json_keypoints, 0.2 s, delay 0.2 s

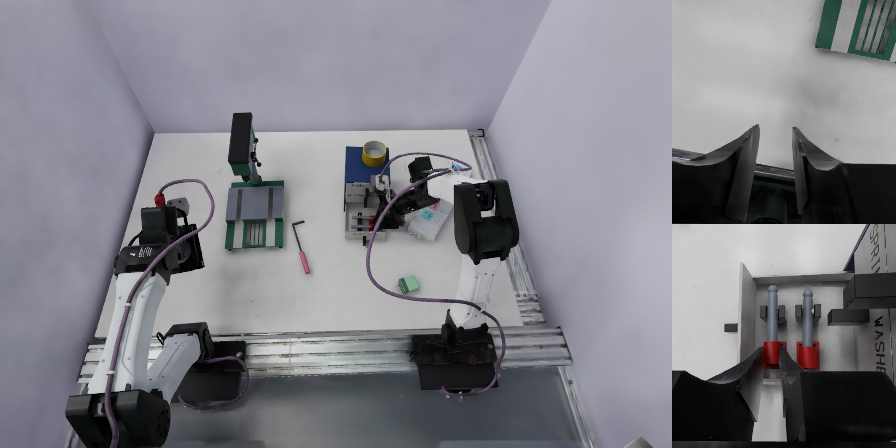R 346 -139 52, -2 84 -54, 99 -6 -13, 16. L 198 325 152, 55 11 -83, 18 -98 -1, 33. Camera -184 -2 954, 51 -2 -86, -3 -100 1
{"right": {"points": [348.7, -240.1, 116.5, 328.3, -138.2, 54.0, 363.4, -140.2, 49.3]}, "left": {"points": [132.2, 311.9, 250.8, 203.2, 298.4, 151.4, 193.7, 350.7, 151.7]}}

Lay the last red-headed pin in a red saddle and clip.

{"right": {"points": [346.4, -242.9, 108.4, 333.8, -143.8, 41.2, 353.6, -145.2, 38.4]}, "left": {"points": [132.3, 311.8, 251.0, 203.5, 297.8, 151.6, 193.7, 351.0, 151.9]}}
